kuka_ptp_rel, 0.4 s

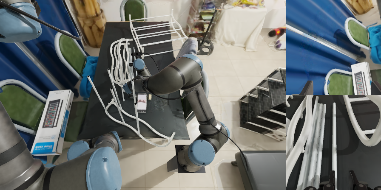R joints -49 -137 -92 -3 68 26, 762 36 40, 70 7 -71, 10 -99 0, 24. L joints -69 -66 -68 -89 109 39, 349 386 742, 54 53 -65, 1 -78 -62, 88. Camera -117 -17 972, 52 0 -86, 0 -100 0

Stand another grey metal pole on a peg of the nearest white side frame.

R: PTP_REL {A1 -0.66, A2 -2.56, A3 4.61, A4 -1.82, A5 0.41, A6 -0.55}
R: GRIP(24.5)
